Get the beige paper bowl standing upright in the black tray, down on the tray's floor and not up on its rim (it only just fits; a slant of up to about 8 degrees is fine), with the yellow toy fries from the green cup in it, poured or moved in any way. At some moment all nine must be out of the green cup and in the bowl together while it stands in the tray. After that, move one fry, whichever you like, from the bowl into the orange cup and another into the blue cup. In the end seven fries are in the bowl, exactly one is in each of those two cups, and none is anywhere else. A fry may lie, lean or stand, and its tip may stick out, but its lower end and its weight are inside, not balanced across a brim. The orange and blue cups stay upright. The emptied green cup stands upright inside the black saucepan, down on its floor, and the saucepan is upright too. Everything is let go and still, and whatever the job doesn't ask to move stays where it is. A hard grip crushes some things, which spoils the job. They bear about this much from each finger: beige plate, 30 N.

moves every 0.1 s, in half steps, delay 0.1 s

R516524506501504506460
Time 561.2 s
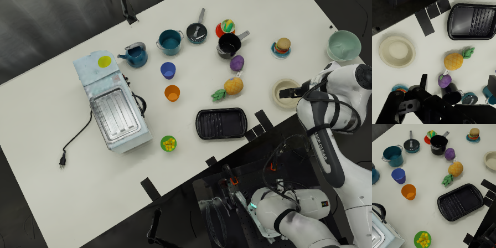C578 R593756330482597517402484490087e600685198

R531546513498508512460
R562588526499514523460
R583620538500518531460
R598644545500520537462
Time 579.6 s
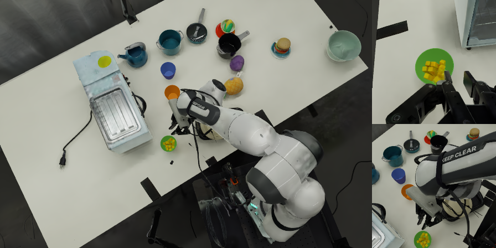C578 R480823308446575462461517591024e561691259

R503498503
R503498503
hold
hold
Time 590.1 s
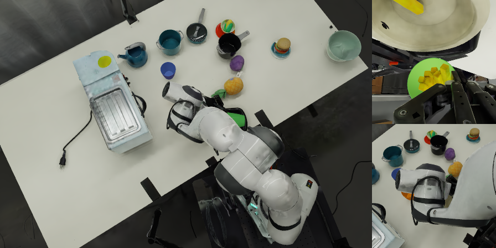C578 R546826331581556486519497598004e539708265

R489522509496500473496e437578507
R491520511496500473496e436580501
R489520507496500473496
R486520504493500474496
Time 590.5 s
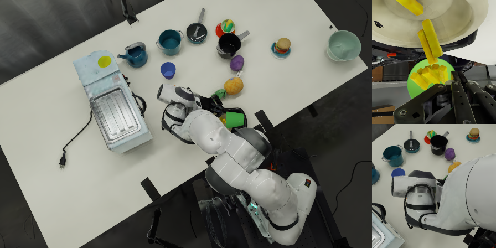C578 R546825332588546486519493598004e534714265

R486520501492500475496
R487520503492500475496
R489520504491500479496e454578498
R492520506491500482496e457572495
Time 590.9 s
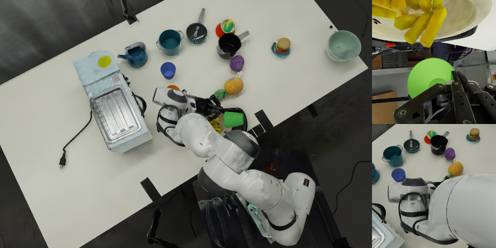C578 R545823331593533486518490598004e527722264

R492524504492500488496
R490530499491502495496
R493532496489502501496
R495530496486502507496
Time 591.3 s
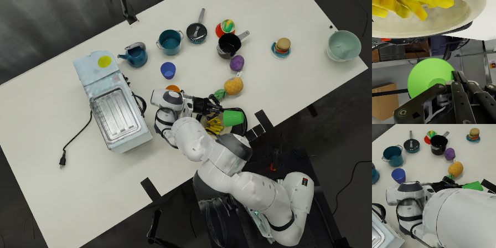C578 R544822333596527488516487598004e524726262

R497512495488502527496
R495492496491502545496e536420478
R483476496492500566496e568374468
R472462490493500580496
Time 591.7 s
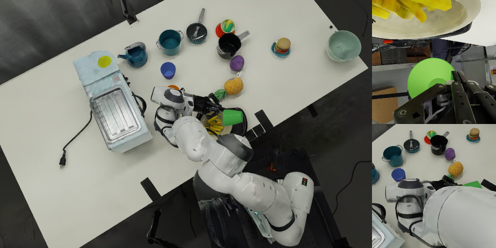C578 R543821335591538486518491598004e528721261

R454462480494498589496
R439466473494498594496
R442480470494498581496
R450490469495496569496
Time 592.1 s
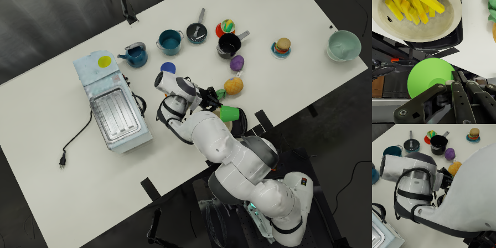C578 R535812336570570486520499598004e539704257

R468506473496496546496
R482518477497496529496
R489526483496496517496
R489530485497496513496
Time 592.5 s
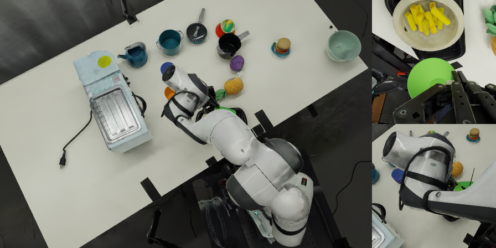C578 R533809334558580486520502598004e548696255

R486528488497496510496
R486524491497498510496
R488516493498498509496
R494508498498498506496
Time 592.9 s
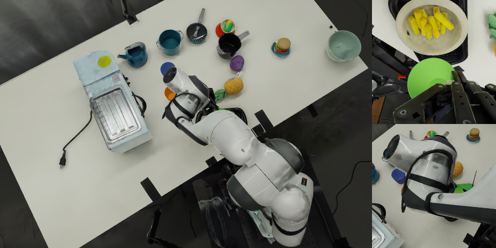C578 R531812332556581486519504598004e549695254

hold
hold
hold
hold
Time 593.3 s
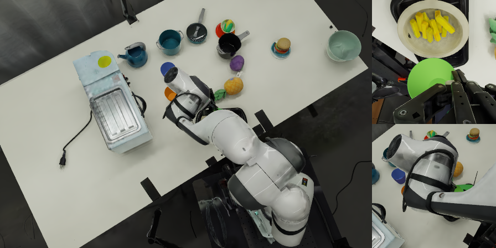C578 R531813333555582486518505598004e549695255

hold
hold
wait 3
R504492517504506511496
R507484532508510522496
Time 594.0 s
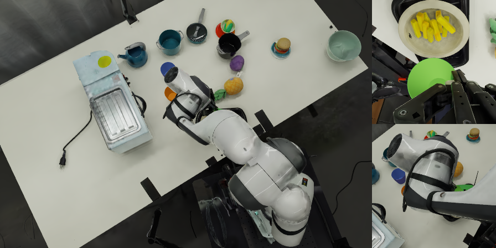C578 R531813332554583486518505598004e550694255

R518468562514518543496
R527450586517524561496
R544446607519526571496
R556448617519528574496
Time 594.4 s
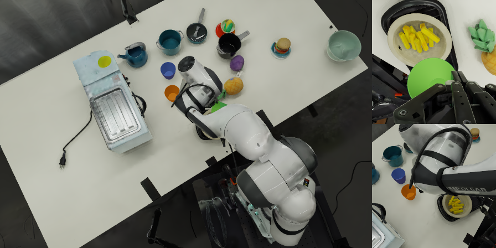C578 R532810343535593488525503597004e557692256

R565464628522526570496
R569480636520526566496
R570494644521524562496
R569502651521522559496
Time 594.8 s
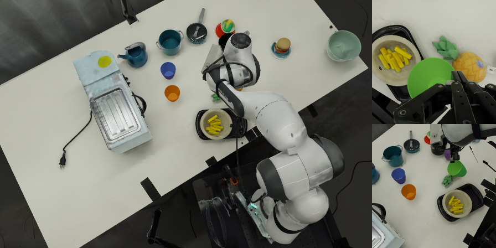C578 R542803363494600497539505592003e569688259

R568506661519522558496
R563510670519522555496
R561512679519520555496
R556514680518518557496
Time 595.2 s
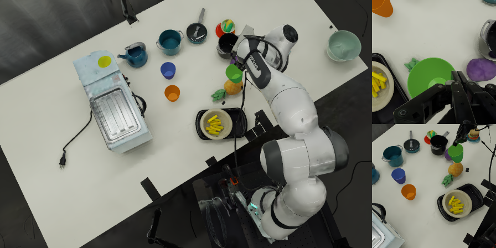C578 R557800388459590515551510585003e575693270

R542516652511512549496
R528516628509508539496
R505518585504502524496
R483516551500498513496
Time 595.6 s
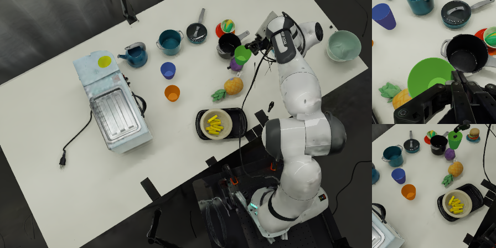C578 R566800405443578525556515582003e578700281

R470514527498494506496
R469510516497494503496
R474510509497494503496
R482512506496494502496
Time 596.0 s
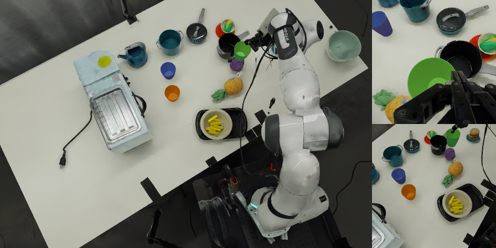C578 R565801409440576526555515582003e579703285

R488512505
R493512505
R499508504
hold
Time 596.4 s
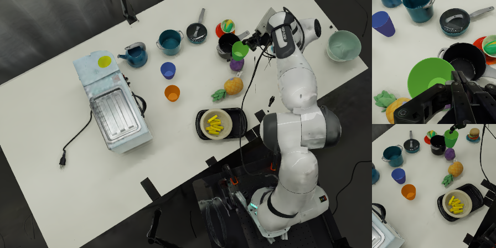C578 R563802410439576524553517583003e578705287

R504496498
R504494498
R503494497
R501496496
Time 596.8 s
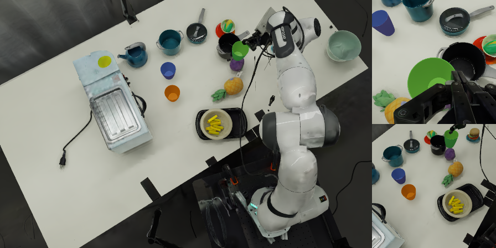C578 R563803411439576524553517583003e578706287

R498498496
R498498496
R498498496
R498498496
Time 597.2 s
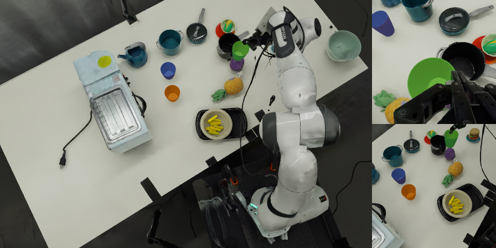C578 R563802411439576524553517583003e578706287

R498498496
R498498496
R498498496
R498498496
R498498496
R498498496
R498498496
R501500496
R501502496
R501502496
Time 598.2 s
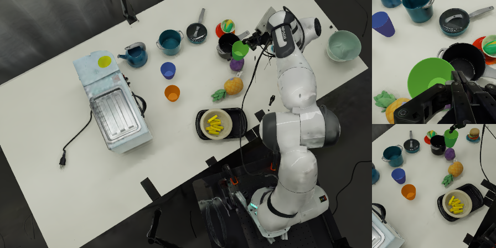C578 R563802410439576524553517583003e578706287

hold
hold
hold
hold
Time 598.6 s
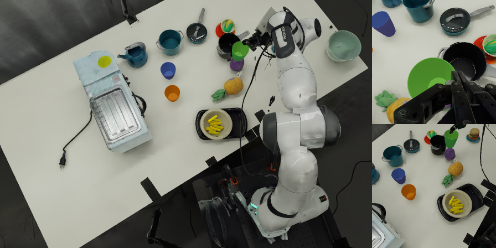C578 R563802410439576523553518583003e578706287

hold
R495502519
R487504534
R474506562
R467512587
R464518593
R463530600
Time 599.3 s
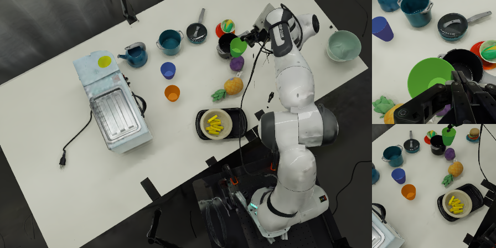C578 R560800415439576524554517583003e577708289

R464538605
R474534590
R484550572
R489566556
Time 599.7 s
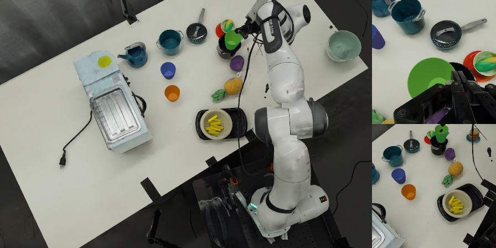C578 R555803425440576524554516583003e576717296

R494580542
R496588533
R497592529
R498588527
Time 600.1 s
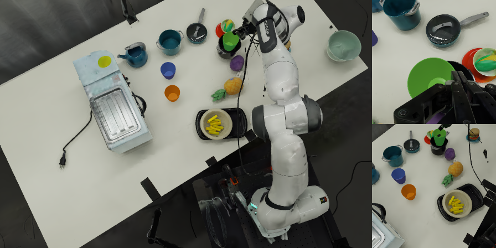C578 R554814428440577522554518582003e576726300

R500566528505500504496
R501558530507500504496
R501550530507500504496
R500548528509500502496
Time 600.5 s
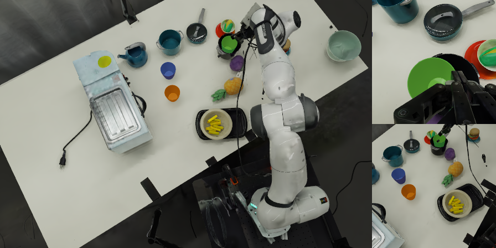C578 R554822428440577521554520582004e576730303

R500544528509500502496
R500542528509500502496
R499538526507500504496
R501536527507500504496
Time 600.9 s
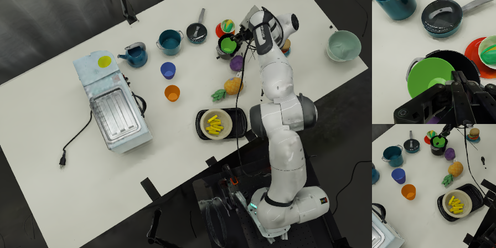C578 R553827428440577521554519582004e576733304

R502534525507500504496
R502532525507500504496
R501530527509500502496
R501526527509500502496
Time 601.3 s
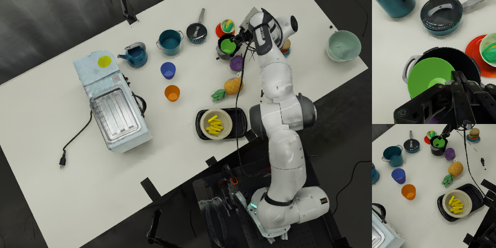C578 R554829428440577521554520582004e576734304

R499520526509500502496
R501518524506500502514
R501516524506500502508
R501516524506500502507
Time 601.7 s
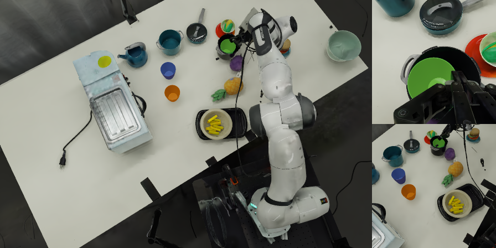C578 R553830428440577522554519582008e576735304

R502516523506500502500
R503516521506500502500
R503514515
R499506510
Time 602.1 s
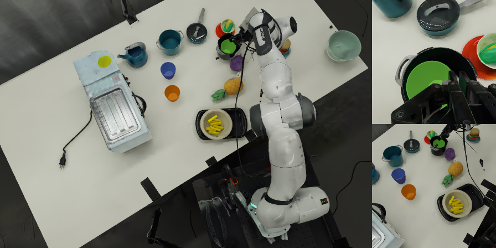C578 R554832431439576523554518582011e577737305

R498500506
R496496502
R498494499
R500496497
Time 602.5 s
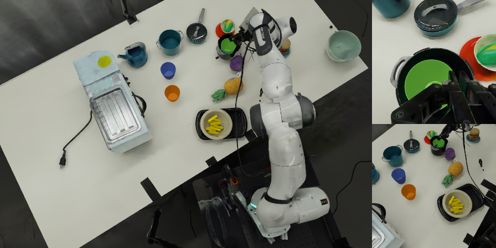C578 R554832432439575524553517583011e578739306

R501498496
R501500496
R501500496
R501500496
R501500496
R501500496
R501500496
R501500496
R501500496
R501500496
R501500496
R501498496
R500496497
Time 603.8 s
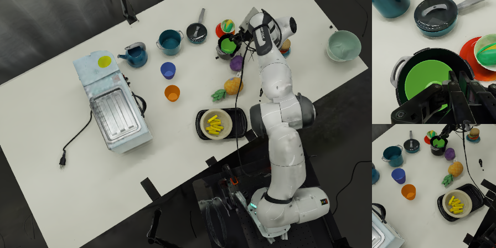C578 R554833432439575524553517583011e578739306

R500496497
R500496497
hold
hold
hold
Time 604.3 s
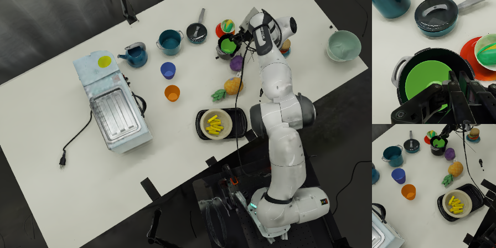C578 R554832431439575524553518583011e578738306

hold
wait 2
R502494501
R502486504
R502472507
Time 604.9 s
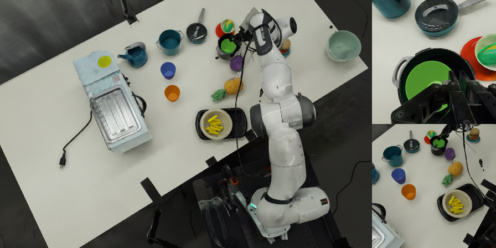C578 R554832431439575524554518583011e578738306

R504460508
R506442505
R510428501
R513410482494498498500
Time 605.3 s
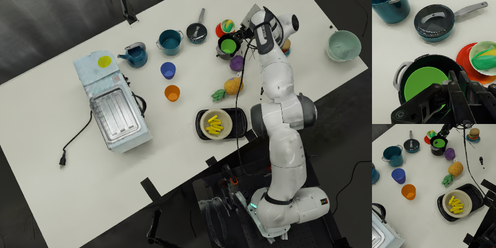C578 R555825434439575527554515583011e578734304

R515400463491496498500
R507414417488486490500
R499432377483478483500
R486462332479468475500
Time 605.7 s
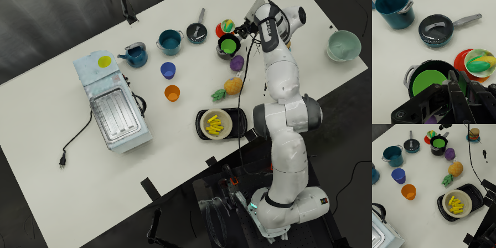C578 R557813430441577524552513584011e577726301

R478480302479460469500
R474492285479456466500
R476496279480454465500
R480502280484456466525
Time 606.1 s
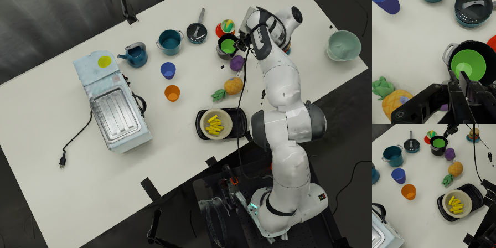C578 R554810406452587507538514591011e572710289

R485508287487456466525
R489520298491458467523
R490528309497458466513
R491536318500460466500
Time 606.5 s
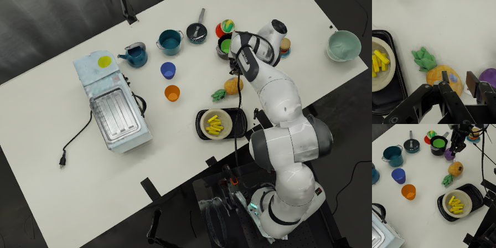C578 R550813376469595491520516597034e568697274

R491540323501460467500
R492540329503464466500
R492538335503464466500
R495526366505472473500
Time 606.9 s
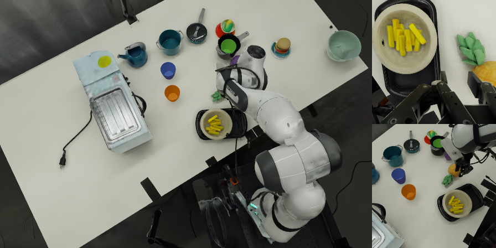C578 R547823344493598484498516599036e570688260

R495516397505478478500
R502500447506488487500
R506488487506496492500
R508482515507502498500
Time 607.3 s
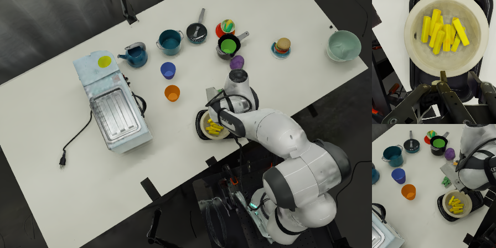C578 R545827328503598483488517598036e572685253

R509482526507504498500
R508482530507504498500
R507484529505502497500
R505486525
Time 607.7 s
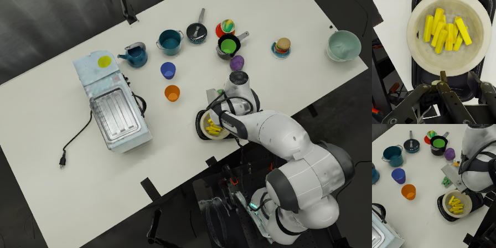C578 R546826328503599484488516598036e574684252

R502490520
R501494514
R502498507
hold
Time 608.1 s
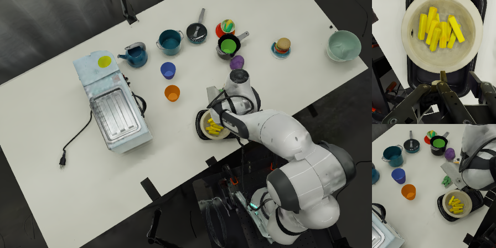C578 R546824331503599487489514598036e574684252

hold
R501504498
R500504497
R500504497
hold
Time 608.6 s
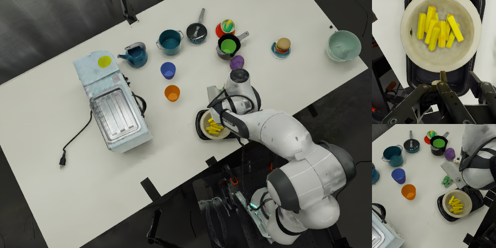C578 R546824331504599486489514598036e574684252

hold
hold
hold
hold
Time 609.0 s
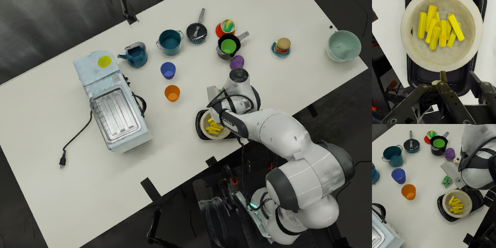C578 R547825331504599486489515598036e574685253

hold
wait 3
R492510494496502505490
R485520487492504506490
R470544480484506513493
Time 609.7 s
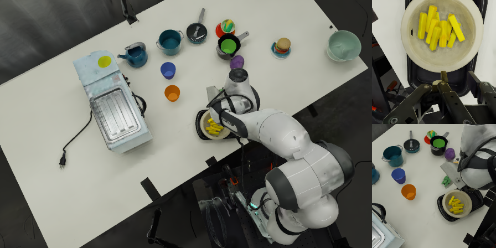C578 R546825331504599485490515598030e573685253

R459560474479506516500
R469554484484504513500
R476556488487502510500
R481554489491502508500
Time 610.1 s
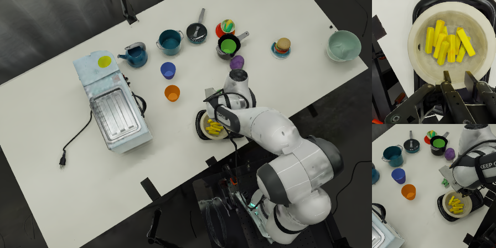C578 R541832326497597476492523597027e568688257

R481546489491500508500
R486542491495500506500
R491536495
R494532498
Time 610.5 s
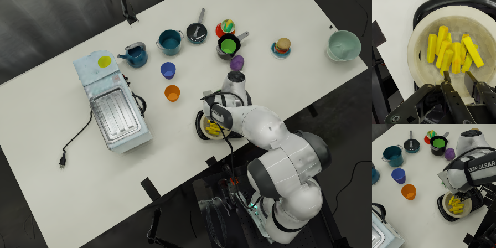C578 R539839324495596472493528596027e563691261

R497526500
R497524503
R498524506505500504500
R496524507505500504500
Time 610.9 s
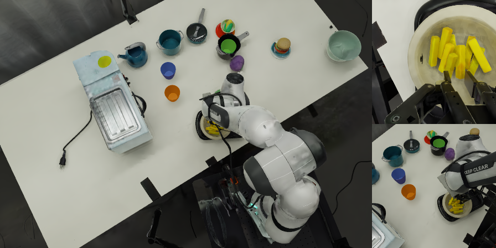C578 R539842322495595469492530595027e561693262

R497522510507500504500
R498522512507500504500
R498516512507500504500
R501512511507500504500
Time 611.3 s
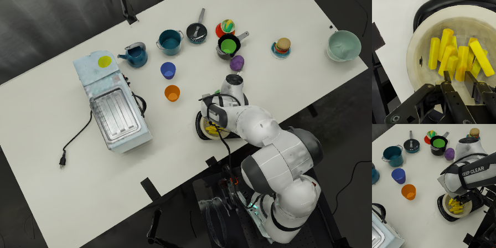C578 R538844321495595469492530595027e560693263

R500508513507500504500
R500508513507500504500
R500506513507500504500
R501506511507500504500
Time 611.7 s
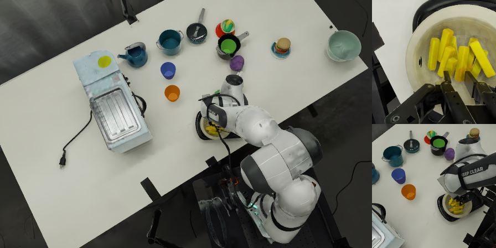C578 R538845322494595470492530595027e559694263

R502506507506500502472
R503506503503500500472
R504504498502500501475
R503504497500500500485
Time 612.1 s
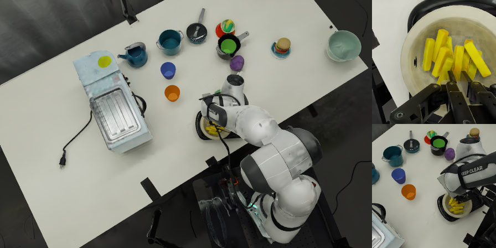C578 R538845323493596472492528596011e559694264

R502504494500500500489
R502504494498500499489
R501504493498500499489
R501504493
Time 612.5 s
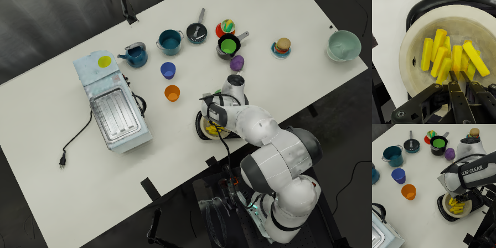C578 R538845324493596472492527596010e559694264

R502502494
R502502494
hold
R497496503
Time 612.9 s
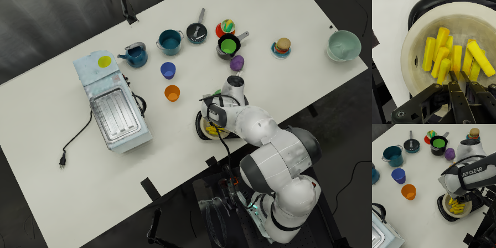C578 R539846322493596471492528596010e559694264

R497496503
R497496503
R497496503
R497496503
R497496503
R497496503
R497496503
R497496503
R499496502
hold
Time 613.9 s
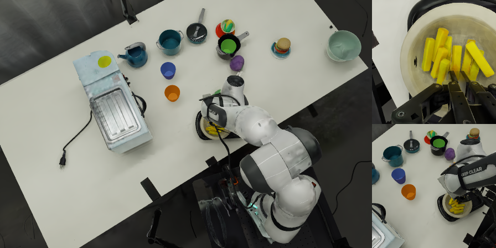C578 R538846323493596472492528596010e559694264

hold
hold
hold
hold
